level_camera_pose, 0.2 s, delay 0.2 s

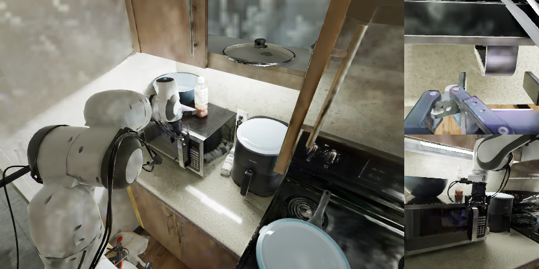R -117 646 771, 7 100 6, 81 -3 -59, 70. Camera 883, 0 61 80, 100 0 0
R471662443507600506581497441070

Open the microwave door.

R472661445507599510580500440030
